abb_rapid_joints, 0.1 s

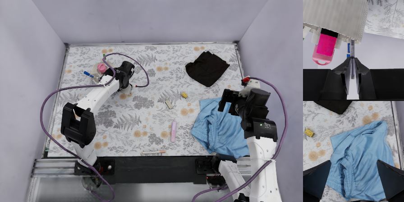R joints -11 55 54 -43 -1 0, 263 -351 189, 71 -12 -69, -17 -98 -1, 93. L joints -24 114 91 -57 -42 83, 425 270 134, 39 55 -73, -92 30 -26, 9. Camera 4 9 896, 37 0 -93, -1 -100 -1
T_ROB_R: MoveAbsJ [-10.5,55.1,53.9,-42.6,-0.9,0.1], vmax, fine, tool0;
T_ROB_R: g_MoveTo 93.0;
T_ROB_L: MoveAbsJ [-24.0,114.0,91.0,-56.9,-41.7,82.6], vmax, fine, tool0;
T_ROB_L: g_MoveTo 8.6;

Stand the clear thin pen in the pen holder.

T_ROB_L: MoveAbsJ [-23.9,113.9,90.8,-56.7,-41.7,82.8], vmax, fine, tool0;
T_ROB_L: g_MoveTo 36.8;
